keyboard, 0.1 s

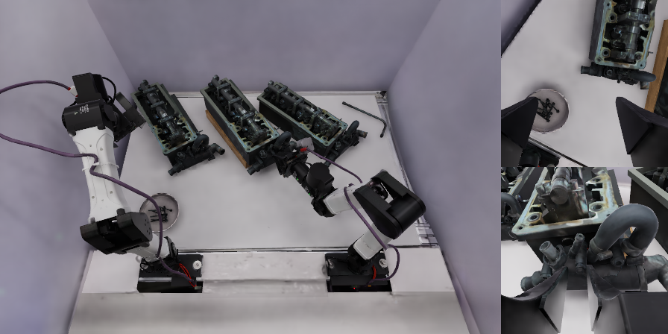R 93 825 515, -56 1 83, 82 18 55, 22. L -368 652 483, -26 80 55, 75 -19 64, 86. Camera 963, 0 87 49, 100 1 0

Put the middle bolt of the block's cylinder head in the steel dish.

R> a1 w1
